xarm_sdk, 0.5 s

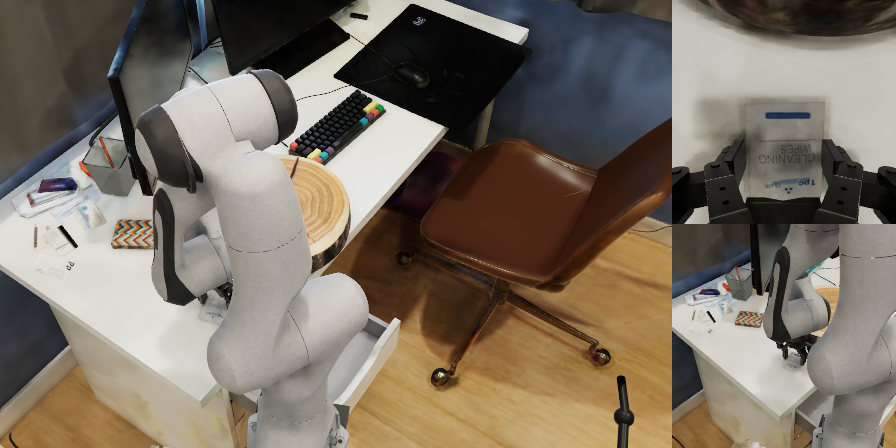R 264 233 19, 1 0 -100, -15 -99 0, 53. Camera -575 -172 1304, 64 11 -76, 18 -98 0
arm.set_servo_cartesian([264.4, 233.4, 18.7, -179.9, -0.6, -8.4])
arm.set_gripper_position(535)

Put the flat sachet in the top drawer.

arm.set_servo_cartesian([263.6, 233.4, 47.0, -179.9, -0.7, -7.9])
arm.set_gripper_position(135)
